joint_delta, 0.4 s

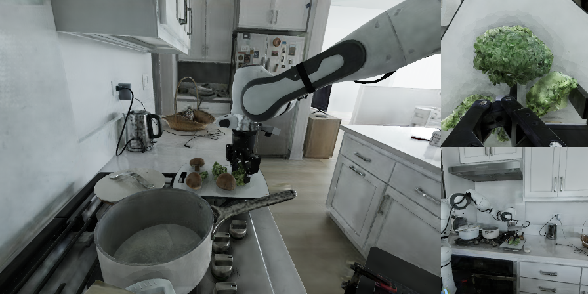R joints 11 9 -5 -113 1 121 -73, 582 54 68, -1 -1 -100, -97 23 1, 59. Camera 225 584 408, 61 -71 -35, -75 -66 5

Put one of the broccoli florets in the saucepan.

R501488500481498515502457
